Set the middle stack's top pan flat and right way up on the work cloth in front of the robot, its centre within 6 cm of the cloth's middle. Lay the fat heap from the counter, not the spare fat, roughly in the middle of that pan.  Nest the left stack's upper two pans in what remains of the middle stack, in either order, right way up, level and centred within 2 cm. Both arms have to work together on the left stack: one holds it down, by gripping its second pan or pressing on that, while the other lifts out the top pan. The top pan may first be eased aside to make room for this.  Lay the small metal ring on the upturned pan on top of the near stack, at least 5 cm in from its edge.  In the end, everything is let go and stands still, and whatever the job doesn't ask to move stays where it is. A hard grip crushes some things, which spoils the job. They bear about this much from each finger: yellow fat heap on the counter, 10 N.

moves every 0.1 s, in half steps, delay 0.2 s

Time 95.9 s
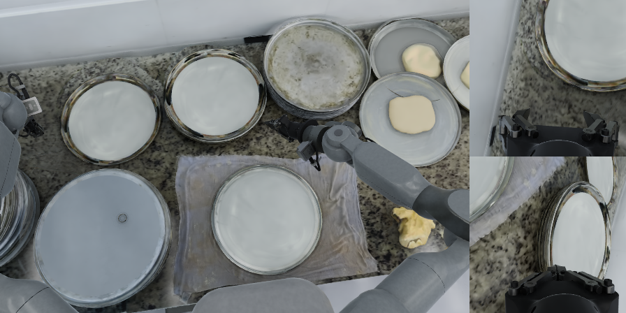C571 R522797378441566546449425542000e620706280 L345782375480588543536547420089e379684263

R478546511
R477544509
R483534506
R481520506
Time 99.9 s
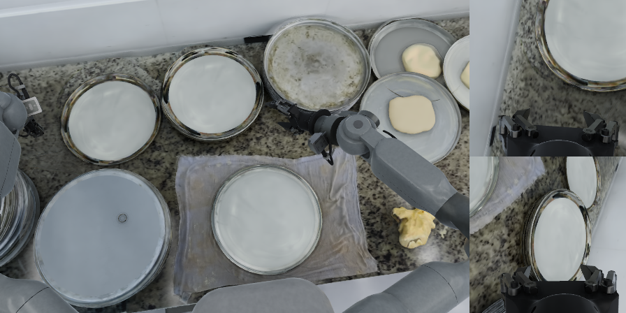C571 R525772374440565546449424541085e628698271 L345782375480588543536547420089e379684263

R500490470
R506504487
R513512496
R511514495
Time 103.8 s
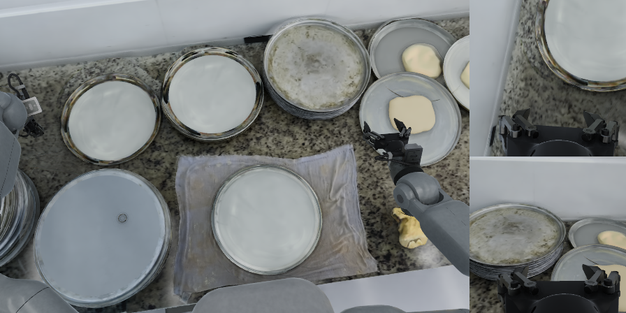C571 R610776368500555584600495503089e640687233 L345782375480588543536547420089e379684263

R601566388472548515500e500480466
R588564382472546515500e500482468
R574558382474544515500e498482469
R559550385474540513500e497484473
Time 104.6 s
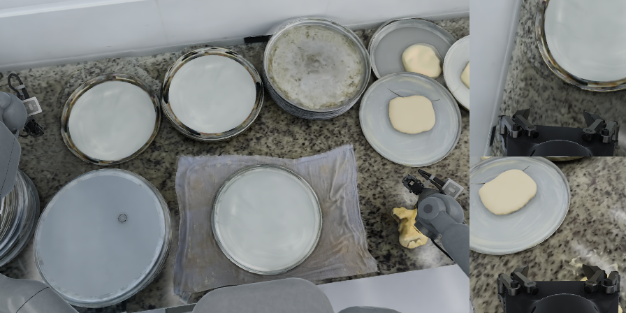C571 R643800325529585544580504440089e640681222 L345782375480588543536547420089e379684263

R511518429485520508500e498490486
R507512442487516506500e498492488
R503510458491512505500e499494492
R501506476496506503500e499496494
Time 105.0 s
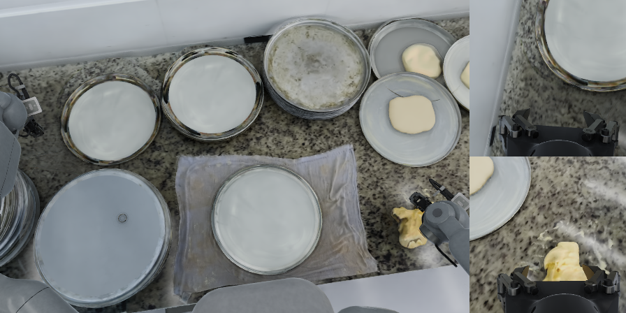C571 R647805309530591529569501427089e639679219 L345782375480588543536547420089e379684263

R500502488e501498496
R499500496
hold
hold
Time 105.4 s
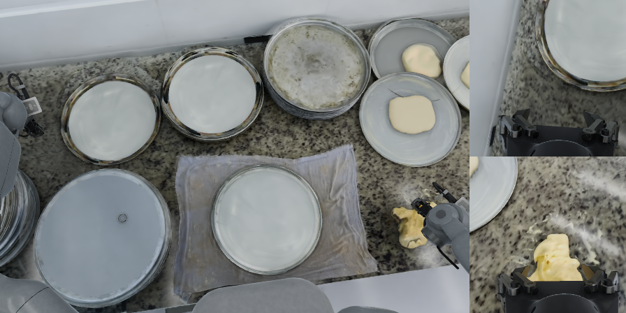C571 R647805305529592525566500425089e639678217 L345782375480588543536547420089e379684263

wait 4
R501502504
R503504506
R505506509
R503506508
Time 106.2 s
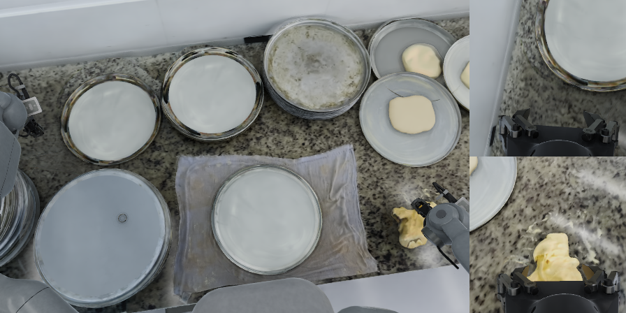C571 R648806305529592525566499425089e639678218 L345782375480588543536547420089e379684263

R503508508
R503508508
R503508508
R503506508
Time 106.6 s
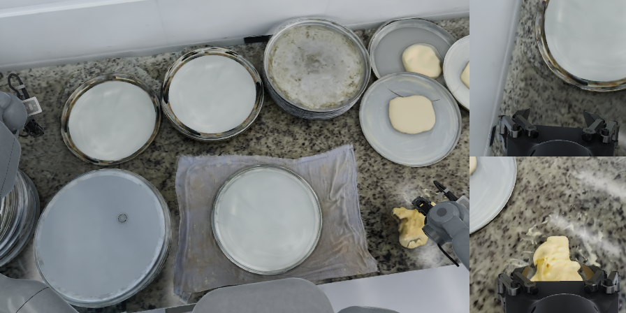C571 R649807306529592525566499425089e640679219 L345782375480588543536547420089e379684263

R503506508
R505508509
R505508509
R503508508
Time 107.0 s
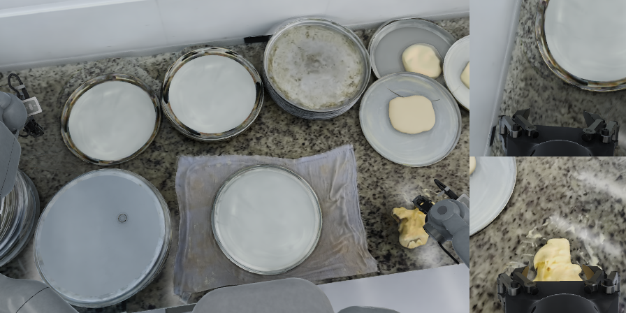C571 R650807307529592525566499425089e640680220 L345782375480588543536547420089e379684263

R501508508
R501508508
R503510508500498500500
R503508506
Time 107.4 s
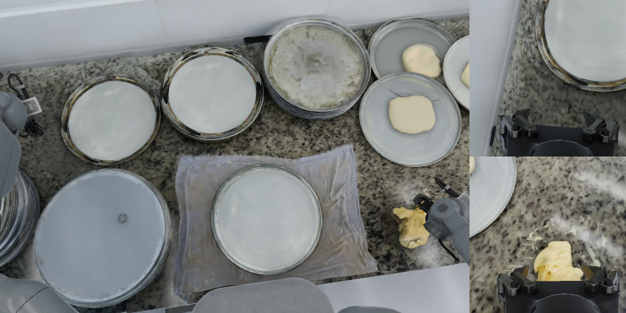C571 R651809309529592525566500425089e640680222 L345782375480588543536547420089e379684263

R501510504
R501510504
R501512504
R502510502
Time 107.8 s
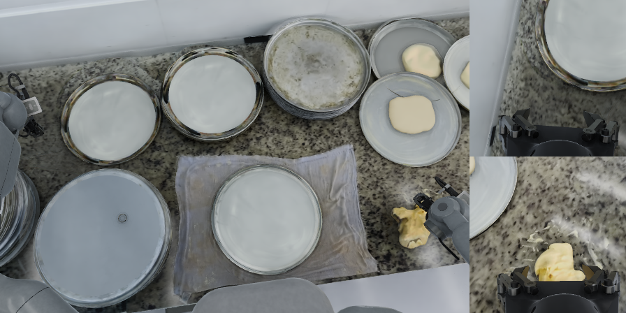C571 R651810310529592525566500425089e640681223 L345782375480588543536547420089e379684263

R502510500
R502512500
R502514502
R500512502
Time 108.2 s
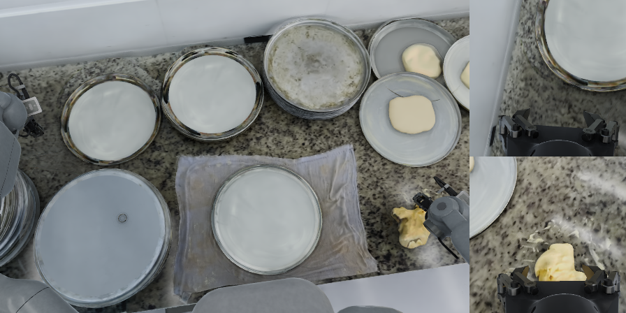C571 R652811310529592525566500425089e640682224 L345782375480588543536547420089e379684263

R500512500
R500512500
R500514500
R500512500
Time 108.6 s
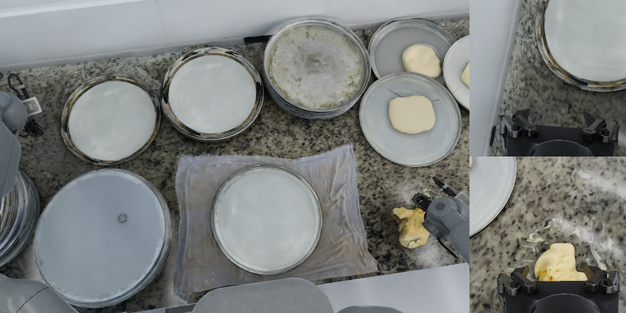C571 R652813310529592525566500425089e640682226 L345782375480588543536547420089e379684263

R500512500
R500512500
R498514500
R498512500
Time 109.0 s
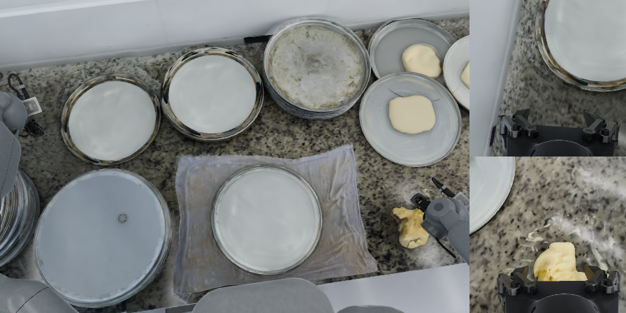C571 R652815310529592525566500425089e640683227 L345782375480588543536547420089e379684263

R500512500
R500512500
R500514498
R500514500
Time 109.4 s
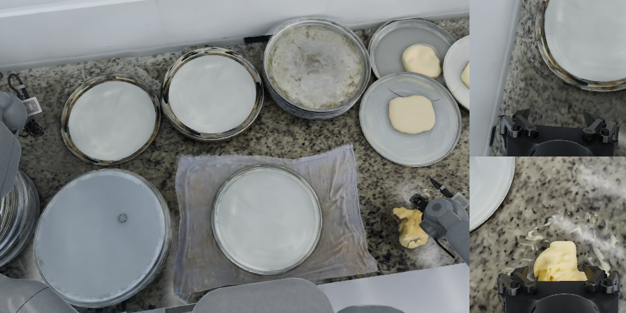C571 R652817311529592525566500425089e640683228 L345782375480588543536547420089e379684263

R500514500
R500512500
R498512498
R498512500
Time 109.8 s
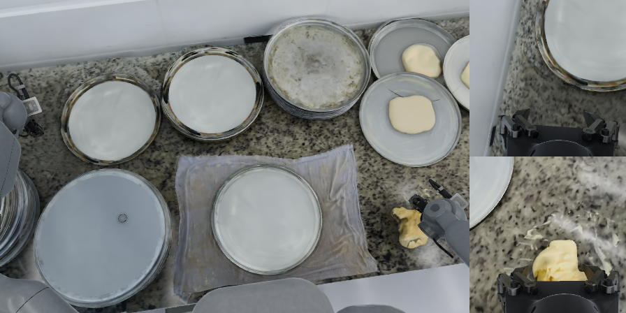C571 R652819311529592525566500425089e640684229 L345782375480588543536547420089e379684263

R500500500
R500500500
R501500504
R499500504
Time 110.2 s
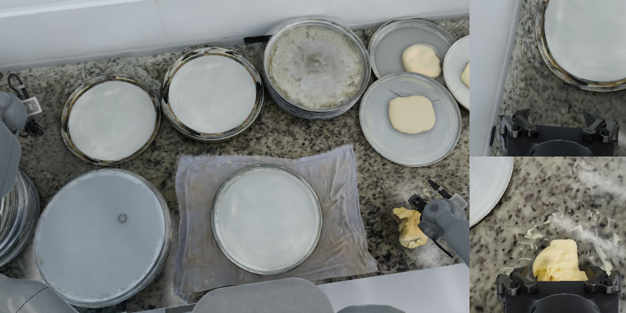C571 R652819310529592525566499425090e640684230 L345782375480588543536547420089e379684263

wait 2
R496500499
R492498497
R491498493
R493498491
R493498489
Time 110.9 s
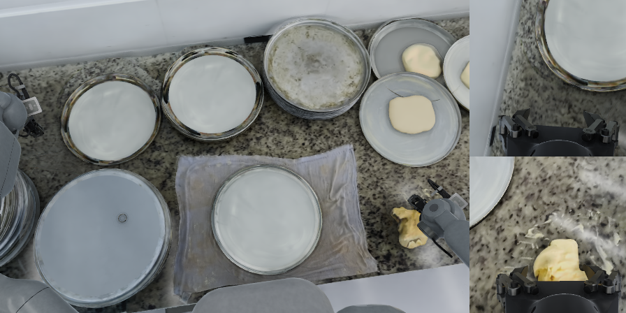C571 R651819310529592525566500425090e640684230 L345782375480588543536547420089e379684263

R495500489
R497502492500500500482
R501502492500500500482
R499502494500500500487
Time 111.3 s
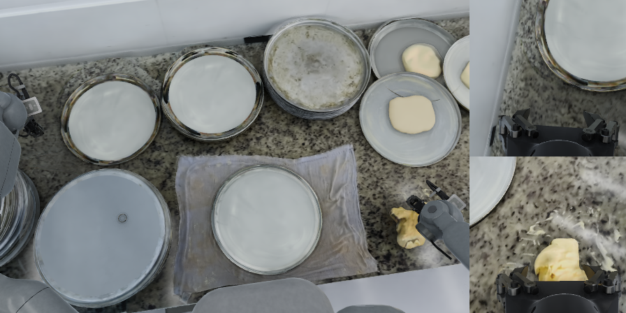C571 R650819310529592526566500425088e640684229 L345782375480588543536547420089e379684263

R499502494500500500495
R499502494
R499502496
R499502496500500500506
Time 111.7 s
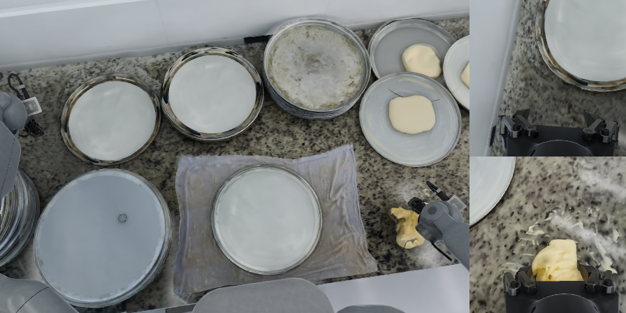C571 R650819310529592526566500425077e640683229 L345782375480588543536547420089e379684263

R501502496
R501502496
hold
hold
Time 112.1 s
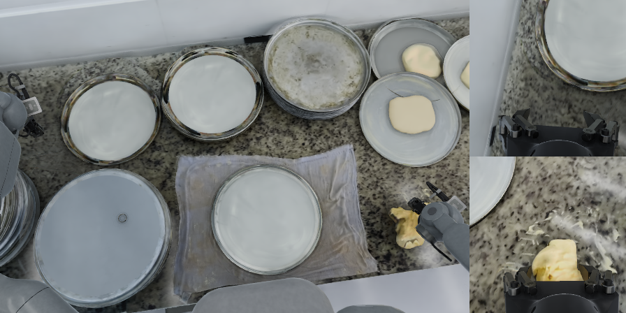C571 R650819309529592526566501425077e640683228 L345782375480588543536547420089e379684263

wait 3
R500490498
R500478498
R493446495
R488416498
R484404498
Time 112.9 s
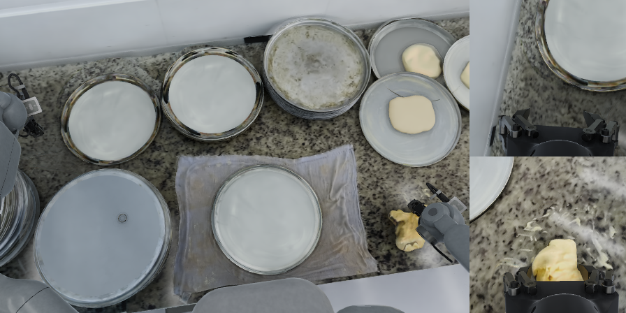C571 R649817307529593524567499425077e640682226 L345782375480588543536547420089e379684263

R486404496
R484404496
R486404496
R486404496
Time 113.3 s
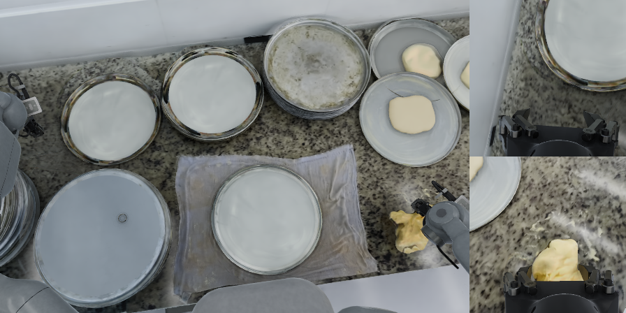C571 R645800304528593524567499425077e639677215 L345782375480588543536547420089e379684263

R487404494
R487402494
R487402494
R496438501
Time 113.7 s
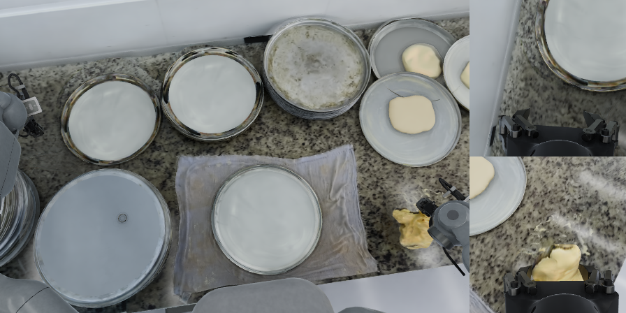C571 R640783301528593524567499425077e636674204 L345782375480588543536547420089e379684263

R503472508
R505490507
R505492509
R505492507
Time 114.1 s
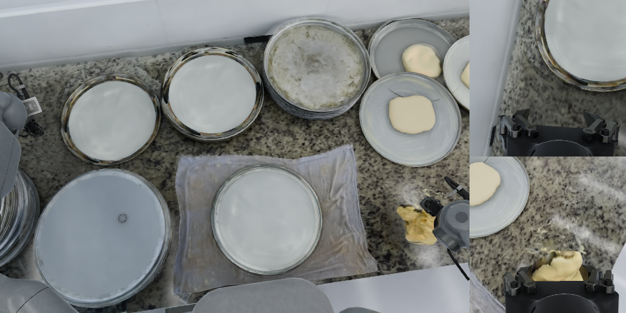C571 R639774300528592525567500425076e634672199 L345782375480588543536547420089e379684263

R505492507
R503494504
R504496502
hold
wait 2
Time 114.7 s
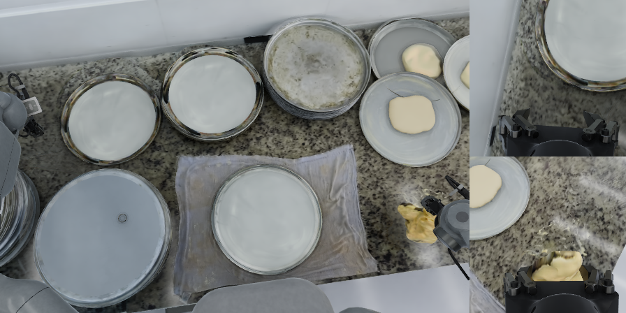C571 R639774300529592526566500425076e634673199 L345782375480588543536547420089e379684263

hold
R495502507502498500500e502504502
R483506524504494502500e505512507
R462514547509486505500e510522515
R438520573515476508500e513534522
R414522590519470511500e514544530
R389516607525462513500e517550539
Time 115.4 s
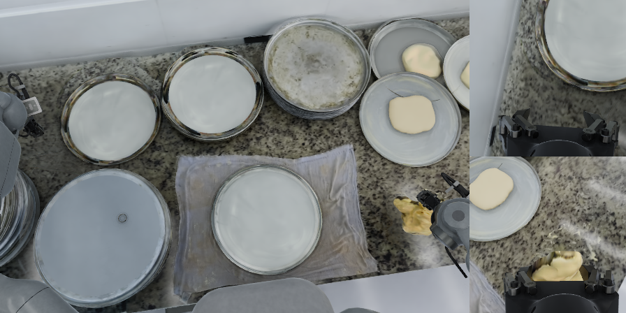C571 R635775307526591533571505430076e635676200 L345782375480588543536547420089e379684263

R364508617528454514500e516552548
R339496618528448514500e516554561
R311484617531440512500e515552574
R291468606533434510500e512546582
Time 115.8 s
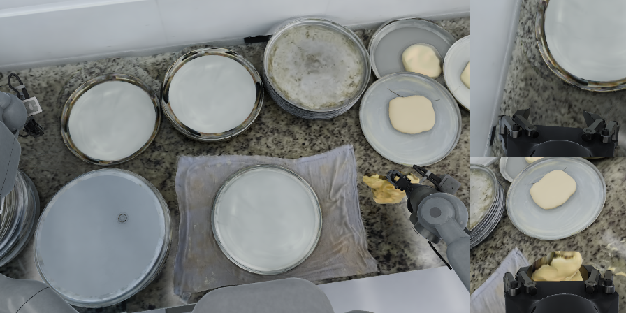C571 R614777329507584554587522455076e638685208 L345782375480588543536547420089e379684263

R273458584531428510500e507536590
R267448555531424506500e502522595
R271446525530420500500e497508598
R282452488527416495500e493494600
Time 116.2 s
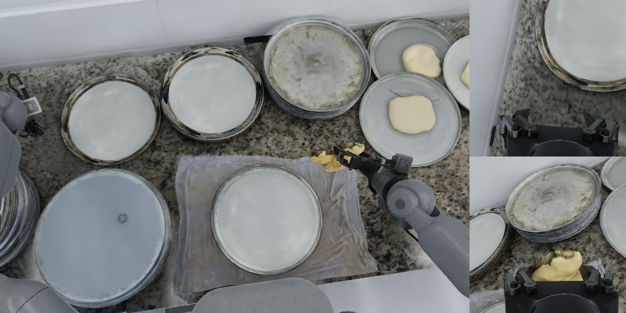C571 R573770348472569567594532506076e640693224 L345782375480588543536547420089e379684263

R302460458524414489500e489478597
R337482433518418482500e484466591
R374504411513420477500e481452584
R419512409512424471500e479434572
